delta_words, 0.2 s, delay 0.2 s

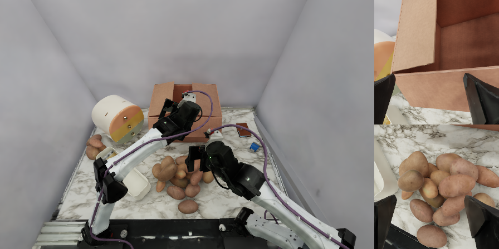R 41 597 291, -45 53 72, 89 32 32, 92. L -72 553 501, -22 32 92, 88 47 4, 92. Camera 851, 0 78 62, 100 0 0

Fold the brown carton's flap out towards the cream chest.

R down 1 tipaway 0 L left 3 up 12 away 2 tipaway 2 ccw 1
